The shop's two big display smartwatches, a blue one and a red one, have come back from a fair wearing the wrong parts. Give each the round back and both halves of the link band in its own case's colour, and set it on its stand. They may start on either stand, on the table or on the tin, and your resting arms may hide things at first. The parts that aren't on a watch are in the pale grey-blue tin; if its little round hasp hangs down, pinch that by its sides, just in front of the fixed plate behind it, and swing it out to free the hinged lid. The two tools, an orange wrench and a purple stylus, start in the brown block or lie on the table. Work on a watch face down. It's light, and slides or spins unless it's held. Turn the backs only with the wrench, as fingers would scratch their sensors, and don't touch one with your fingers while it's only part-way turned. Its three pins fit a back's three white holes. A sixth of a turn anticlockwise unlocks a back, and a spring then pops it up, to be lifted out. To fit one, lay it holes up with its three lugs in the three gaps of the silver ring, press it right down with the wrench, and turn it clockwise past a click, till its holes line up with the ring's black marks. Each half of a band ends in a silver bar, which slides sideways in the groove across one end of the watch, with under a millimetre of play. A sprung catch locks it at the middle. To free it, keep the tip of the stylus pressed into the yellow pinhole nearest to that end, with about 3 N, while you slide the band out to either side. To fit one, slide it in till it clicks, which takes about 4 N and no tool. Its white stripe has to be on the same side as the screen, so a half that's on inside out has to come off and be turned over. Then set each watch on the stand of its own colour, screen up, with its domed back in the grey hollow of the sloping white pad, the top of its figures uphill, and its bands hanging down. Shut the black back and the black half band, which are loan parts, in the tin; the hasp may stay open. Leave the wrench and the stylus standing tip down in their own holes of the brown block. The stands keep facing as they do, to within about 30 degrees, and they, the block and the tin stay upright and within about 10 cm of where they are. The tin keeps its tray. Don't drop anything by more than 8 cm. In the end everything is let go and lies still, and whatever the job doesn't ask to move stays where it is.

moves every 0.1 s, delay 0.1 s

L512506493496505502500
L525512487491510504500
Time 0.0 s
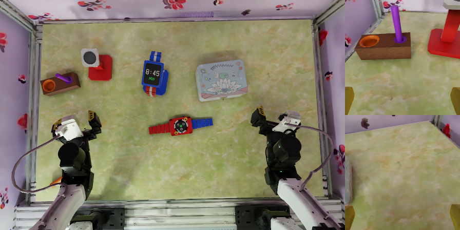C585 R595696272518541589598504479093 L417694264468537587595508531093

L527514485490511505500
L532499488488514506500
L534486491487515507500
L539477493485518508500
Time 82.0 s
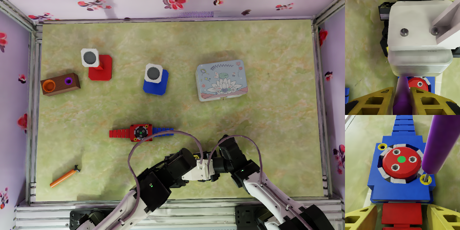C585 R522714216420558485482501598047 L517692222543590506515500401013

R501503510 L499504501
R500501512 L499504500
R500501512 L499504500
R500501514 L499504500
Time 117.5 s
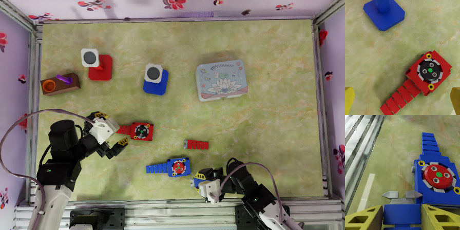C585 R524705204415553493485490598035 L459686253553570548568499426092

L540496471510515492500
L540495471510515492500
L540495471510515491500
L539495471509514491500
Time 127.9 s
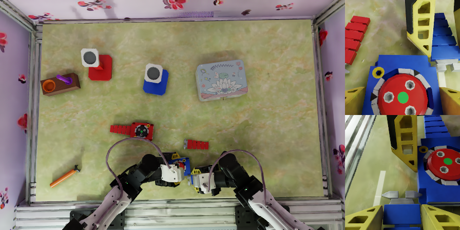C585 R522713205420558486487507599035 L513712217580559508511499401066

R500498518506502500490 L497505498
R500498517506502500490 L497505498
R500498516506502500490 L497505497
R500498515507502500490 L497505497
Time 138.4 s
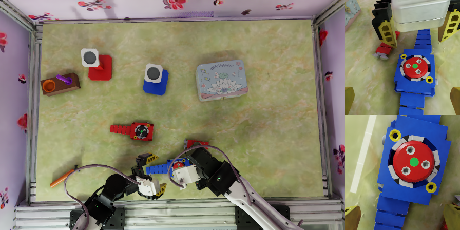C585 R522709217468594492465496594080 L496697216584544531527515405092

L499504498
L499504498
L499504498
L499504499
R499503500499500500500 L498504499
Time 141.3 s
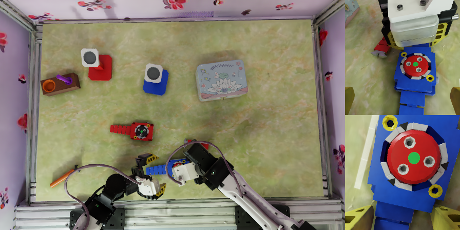C585 R522714217473596489464501593053 L496698215584545531527514405092

R500501498499500500494
R500500498499500500494
R501500498499500500494
R501500498499500500495
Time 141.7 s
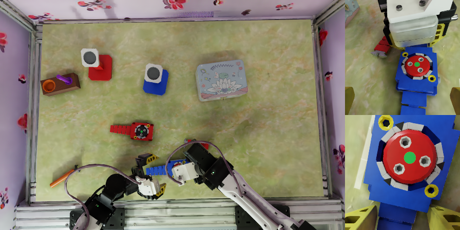C585 R522714217473596489464501593047 L496698215584545531527514405092

R501500498499500500495
R501500498499500500507
R501500498
R501500499
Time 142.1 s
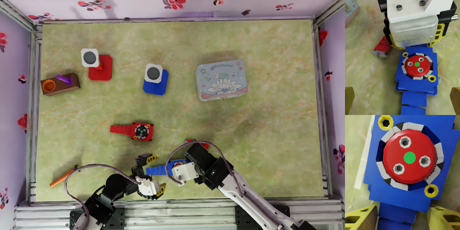C585 R522714217473595488464501593047 L496698215584545531527514405092

R501500499
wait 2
R501501499500500500518
R501500500500500500518
R501501500501500500511
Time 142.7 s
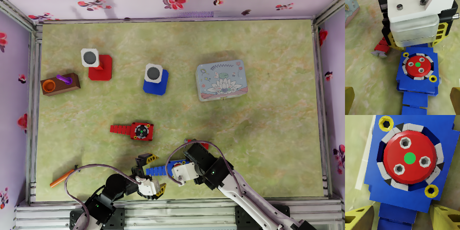C585 R522714217472595487464502593058 L496698215584545531527514405092

hold
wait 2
R501490501504500502500
R501479501506500505500
R500466502510500509500
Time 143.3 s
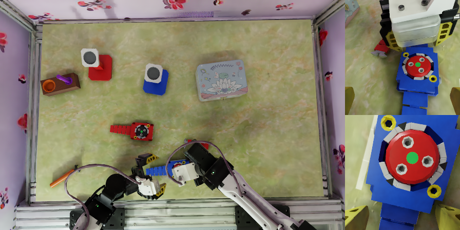C585 R522714216472595487464502593064 L496698215584545531527514405092

R498456504513500511500
R495456508512502514500
R493460511510504515500
R492472519504508517500
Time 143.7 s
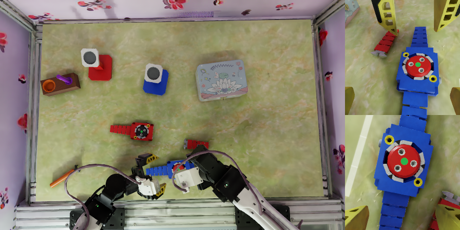C585 R522702217461592497465489593064 L496698215584545531527514405092

R488478526500511521500
R486482533499514525500
R485483534499514527500
R485483534499514528500
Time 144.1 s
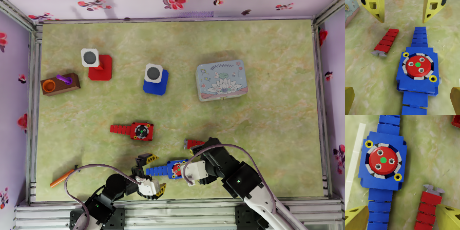C585 R522699224448586501479486597064 L496698215584545531527514405092

R484481535499513529500
R484481536499513529500
R485482537499513529500
R488496527498510523500
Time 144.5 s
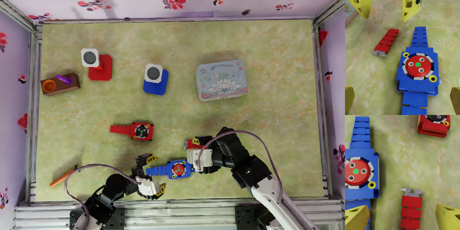C585 R522698233431572507497488599064 L496698215584545531527514405092

R491506518498507516500
R493511510498504511500
R494507509499502509500
R494504509501502507500
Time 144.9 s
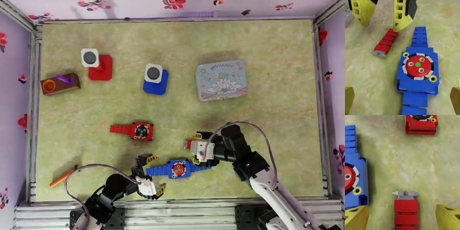C585 R522704236425565507506496600064 L496698215584545531527514405092

R493503509503501506500
R494503507503500505500
R494503506503500505500
R494502506503500505500
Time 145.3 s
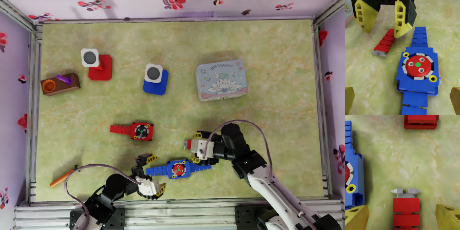C585 R522707236424564507507498600064 L496698215584545531527514405092

R495502506503501505500
R495502507503501504500
R495501507503501504500
R495498507503501504500
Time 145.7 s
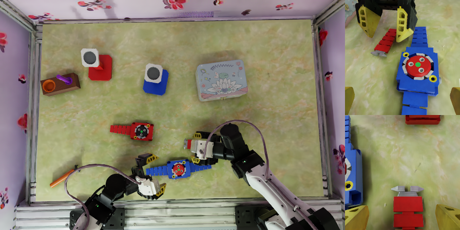C585 R522710236423564507507498600064 L496698215584545531527514405092

R495496507503501504500
R495495506503501504500
R496495506503501504500
R496495506503501504500
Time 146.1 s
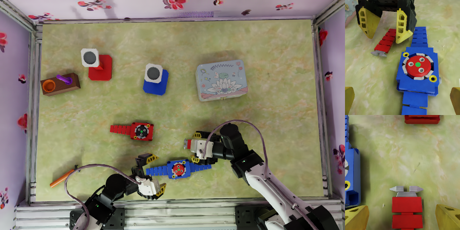C585 R521710236423564507507497600064 L496698215584545531527514405092

R496495506502501504500
R496495505502500503500
R497496504
R498497502
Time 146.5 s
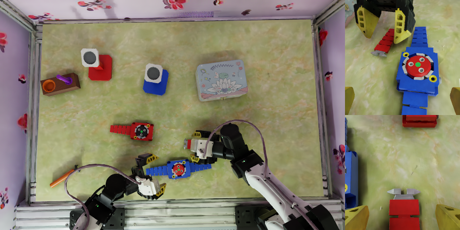C585 R521710237422562508508496600064 L496698215584545531527514405092

R499498502
R499499502
hold
hold
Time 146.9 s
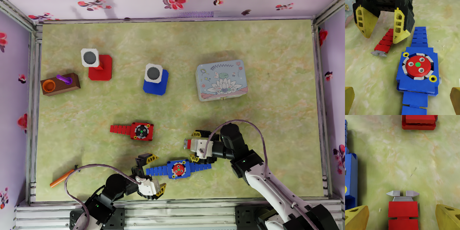C585 R520710237421561509508496600064 L496698215584545531527514405092

hold
R499498501
R499503502499500500490
R499507502498500499490
